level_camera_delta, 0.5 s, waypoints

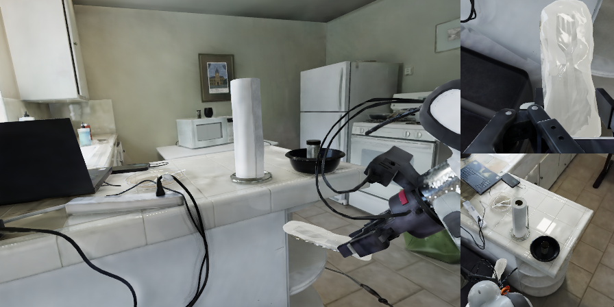R 215 279 438, -51 69 51, 71 0 70, 53. Camera 539, -1 19 98, 100 7 0

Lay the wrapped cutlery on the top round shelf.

R560600538504530503460
